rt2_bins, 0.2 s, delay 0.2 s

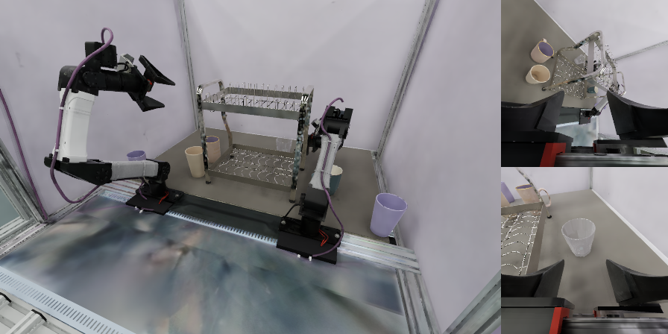R 523 -184 71, 24 97 -10, 97 -24 -4, 92. L 68 241 405, 94 -25 -25, 6 -59 80, 92. Camera -578 -304 584, 81 29 -51, 34 -94 0

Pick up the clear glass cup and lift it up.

0 128 129 127 129 128 129 0 128 128 128 128 128 128 1
